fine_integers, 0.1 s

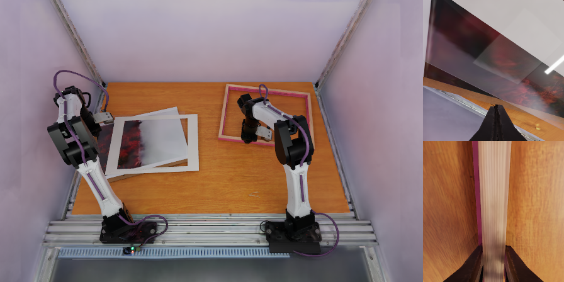R 399 -167 19, -1 -1 -100, -99 14 0, 15. L 404 508 58, -1 0 -100, -81 -59 0, 0. Camera -163 4 967, 51 -1 -86, 0 -100 1
39888,-16670,1950,20520,-23662,40,1486,40440,50799,5764,-28013,14200,142,0

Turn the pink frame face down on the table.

36025,-18414,2426,22120,-22193,-69,0,40422,50789,5739,-28019,14204,150,0
